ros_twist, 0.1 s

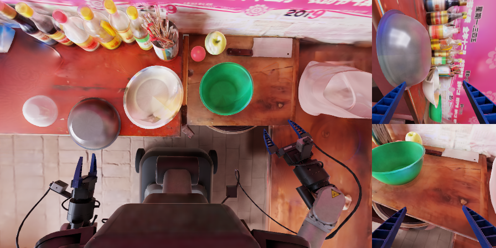R 248 -411 97, 77 31 -56, 36 -93 -1, 102. L 123 332 99, 99 -10 -12, 11 -4 99, 102. Camera 306 -4 827, -6 -5 -100, 1 -100 5

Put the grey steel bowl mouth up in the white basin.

right_twist: {linear: {x: 0.000, y: 0.000, z: 0.000}, angular: {x: 0.00, y: 0.00, z: 0.00}}
right_gripper: {position: 0.102}
left_twist: {linear: {x: -0.059, y: 0.045, z: -0.047}, angular: {x: -0.07, y: 0.15, z: 0.27}}
left_gripper: {position: 0.102}
